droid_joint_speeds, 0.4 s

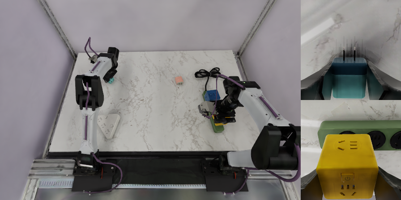R joints -2 81 58 -69 -9 -98, 226 -315 97, -2 17 -98, 99 12 0, 60. L joints -6 144 123 -53 -34 -62, 534 315 18, 28 53 -80, 87 -49 -2, 41. Camera -111 15 855, 50 3 -87, 1 -100 -3

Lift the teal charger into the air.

[0.00, 0.00, 0.00, 0.00, 0.00, 0.00, 0.79, 0.00, -0.01, 0.00, 0.00, 0.00, 0.00, 1.00]
